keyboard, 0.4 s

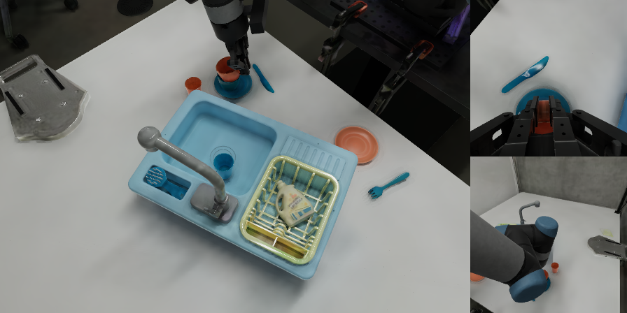R 10 604 546, 24 97 -4, -14 0 -99, 13. Camera 685, -2 89 45, 100 2 0

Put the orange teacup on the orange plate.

> d9 r53 s6 i1 e1 j1 x13
